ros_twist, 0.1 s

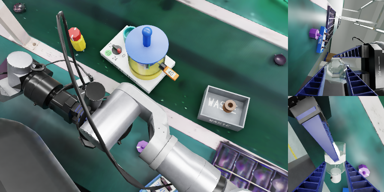R 187 112 120, -15 26 -95, 97 -15 -19, 42. L 191 135 117, 31 -95 -11, 22 -4 98, 42. Camera 188 -68 869, 21 24 -95, 75 -66 0

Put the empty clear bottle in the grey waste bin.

right_twist: {linear: {x: 0.000, y: 0.000, z: 0.000}, angular: {x: 0.00, y: 0.00, z: 0.00}}
right_gripper: {position: 0.030}
left_twist: {linear: {x: 0.000, y: 0.000, z: 0.000}, angular: {x: 0.00, y: 0.00, z: 0.00}}
left_gripper: {position: 0.033}
